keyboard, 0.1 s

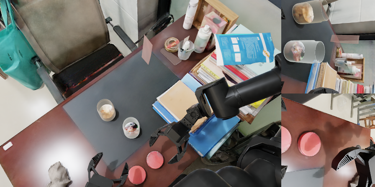R 71 871 126, -52 66 -54, -73 0 69, 85. L -95 863 124, 35 27 90, 93 0 -37, 94. Camera 965, 0 91 41, 100 0 0

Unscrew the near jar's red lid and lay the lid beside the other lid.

esc
